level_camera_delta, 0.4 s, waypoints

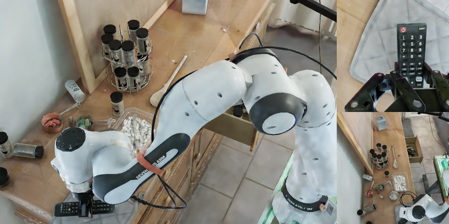R -230 1113 571, -2 100 0, 5 1 -100, 42. Camera 1462, 0 77 64, 100 0 0

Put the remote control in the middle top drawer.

R585431603500514498460
